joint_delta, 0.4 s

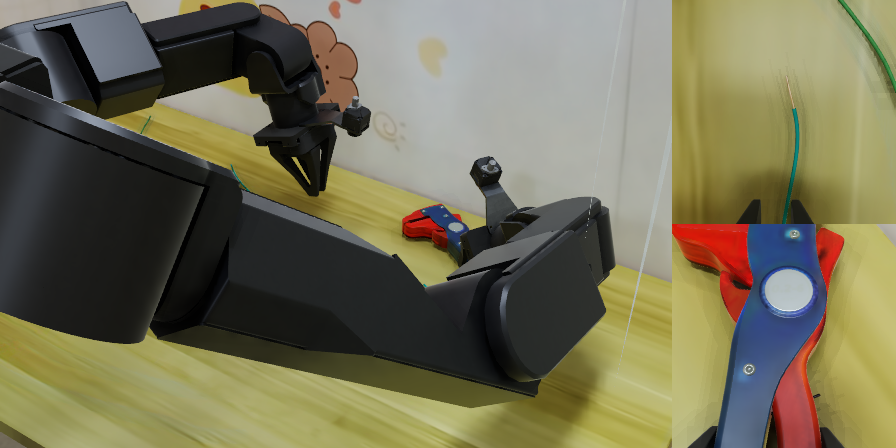R joints -50 18 31 -33 -15 59 21, 603 -153 16, 34 62 -71, 88 -47 1, 37. L joints 59 -7 -41 36 31 -71 -65, 562 63 66, 0 -30 -95, -100 -4 1, 12. Camera -268 -568 736, 66 48 -57, 58 -81 0

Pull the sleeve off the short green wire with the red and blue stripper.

R500497500500498498503463 L499501497500503502501501
